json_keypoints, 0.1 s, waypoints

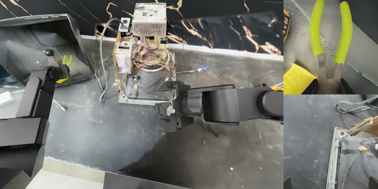R 367 -26 217, 30 66 -69, 89 8 46, 81. L 646 441 63, 75 13 -65, 17 -99 0, 24. Base. Camera 220 27 540, 50 0 -87, 0 -100 0
{"right": {"points": [331.1, -104.4, 300.3, 322.6, -29.5, 194.2, 412.0, -21.8, 240.5]}, "left": {"points": [555.8, 426.3, 140.4, 649.4, 419.9, 62.6, 642.1, 462.9, 62.4]}, "base": [0.0, 0.0, 0.000]}

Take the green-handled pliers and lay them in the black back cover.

{"right": {"points": [333.2, -108.7, 303.2, 323.4, -34.4, 196.5, 413.8, -25.3, 243.4]}, "left": {"points": [569.2, 433.7, 123.4, 660.9, 438.9, 45.5, 657.6, 458.6, 45.4]}}
